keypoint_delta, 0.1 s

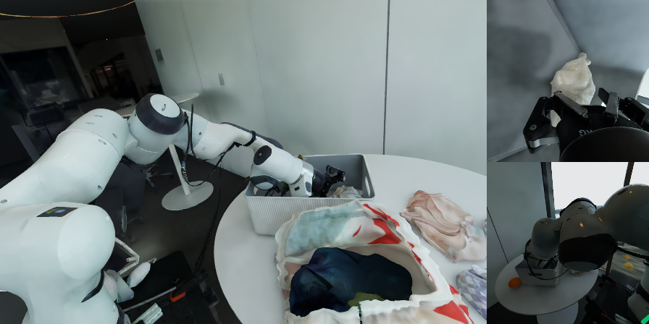R 248 503 722, 72 67 17, 63 -74 24, 87. Camera 556, -8 40 92, 98 20 0

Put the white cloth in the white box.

R504458494465514503491525500
